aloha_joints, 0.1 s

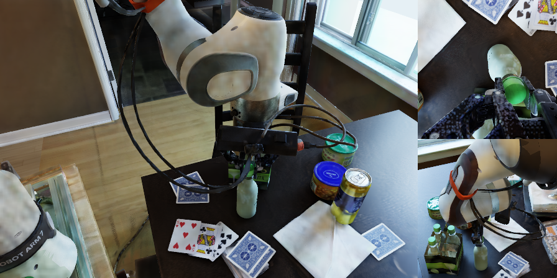R joints -1 8 -6 -146 2 154 -58, 453 -60 146, -1 0 -100, -77 64 0, 25. Camera 162 -404 625, 37 66 -65, 85 -52 -4
[-0.018, 0.134, -0.110, -2.540, 0.027, 2.685, -1.017, 0.29]

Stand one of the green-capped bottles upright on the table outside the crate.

[-0.016, 0.134, -0.112, -2.540, 0.027, 2.685, -1.017, 0.00]
